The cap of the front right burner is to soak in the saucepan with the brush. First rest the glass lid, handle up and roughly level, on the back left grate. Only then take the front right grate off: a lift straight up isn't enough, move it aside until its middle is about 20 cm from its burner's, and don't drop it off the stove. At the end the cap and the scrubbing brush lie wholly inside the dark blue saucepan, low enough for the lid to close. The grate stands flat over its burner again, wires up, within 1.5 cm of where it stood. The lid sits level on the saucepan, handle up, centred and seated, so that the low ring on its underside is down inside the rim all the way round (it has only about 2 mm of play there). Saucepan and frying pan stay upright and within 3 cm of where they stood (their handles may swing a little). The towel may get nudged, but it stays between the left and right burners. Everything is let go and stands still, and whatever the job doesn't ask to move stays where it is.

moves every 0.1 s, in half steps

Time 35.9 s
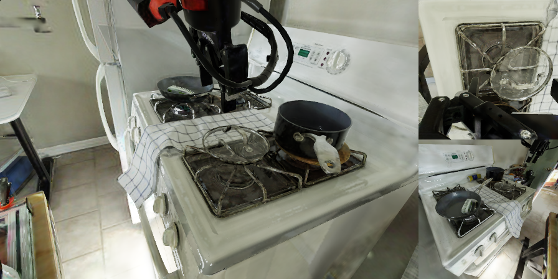C532 R502538337511598518463488592087e383456280

R503502505500492498460
R506506510500484498460
R510510517499468496461
R517516524499458494471
R524516528502452492481
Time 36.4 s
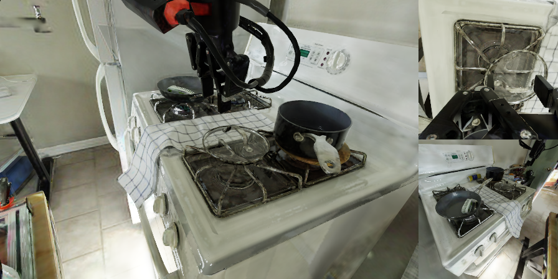C532 R502540339510598518450489586049e385456280

R528516531502448490491
R531514534504448491500
R531514536506448491500
R531512536506448491500
R533512536506446491500
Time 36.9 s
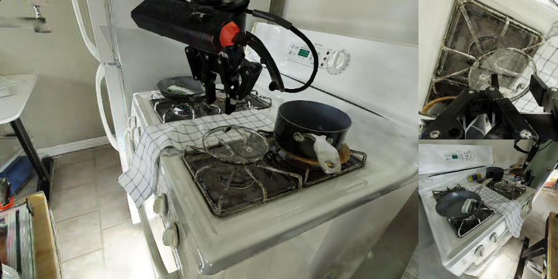C532 R504543344508597522425492565044e391455281

R533512534506446491500
R533512536506446491500
R533514536508448492500
R535514537508448492500
R535514535508448492500
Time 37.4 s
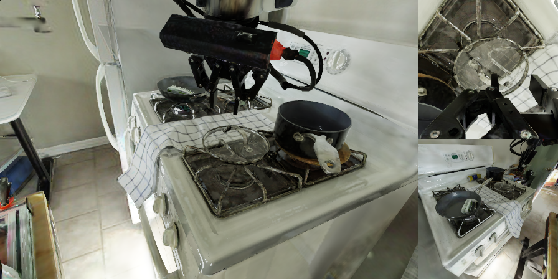C532 R507547350503596527407493537044e398455284

R535514535508448492500
R535512535508448494500
R533512536508446494500
R531512536507446496500
R527512535507446496500
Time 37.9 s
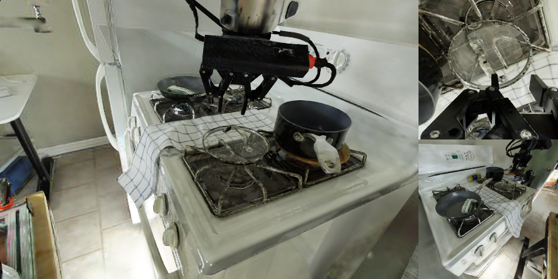C532 R510550356498595531400497505044e405455289

R527512533509446498500
R527512533509446498500
R526510531508448500500
R526510529506454499500
R522506528506460499500
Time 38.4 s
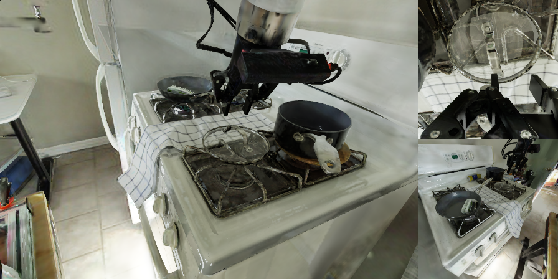C532 R513553360490594533403499474044e413457296

R521504525506466499500
R517504523506468501500
R516502520506472501500
R517500516506474501500
R515500516506478501500
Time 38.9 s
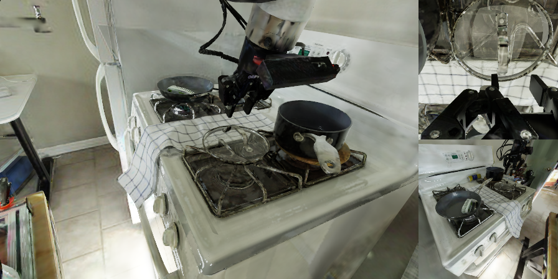C532 R515555364484593533409500458044e417458302

R512498511506484501500
R511496507504490501500
R509494504504494501500
R505492503
R506492501
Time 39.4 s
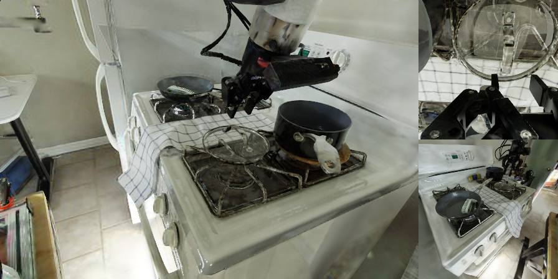C532 R516556365483593532411500454044e419459303

R504492501
R504494501
R504496501
hold
hold
